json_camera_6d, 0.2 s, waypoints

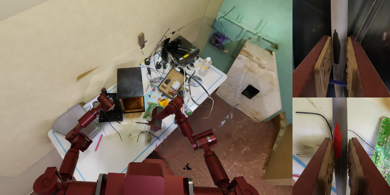R 27 177 1090, -37 40 84, 13 -87 48, 9. L -329 96 1260, -17 34 93, 97 -9 22, 10. Camera 1198, 0 -48 -88
{"right": {"position": [0.027, 0.177, 1.090], "rotation": [-0.922, -0.283, -0.266, 0.130, -0.870, 0.476], "gripper": 0.009}, "left": {"position": [-0.329, 0.096, 1.260], "rotation": [-0.158, -0.937, 0.311, 0.972, -0.092, 0.217], "gripper": 0.010}}

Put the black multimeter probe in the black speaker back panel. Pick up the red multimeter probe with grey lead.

{"right": {"position": [0.027, 0.177, 1.090], "rotation": [-0.922, -0.282, -0.266, 0.129, -0.870, 0.476], "gripper": 0.000}, "left": {"position": [-0.329, 0.096, 1.260], "rotation": [-0.159, -0.937, 0.311, 0.972, -0.092, 0.217], "gripper": 0.000}}
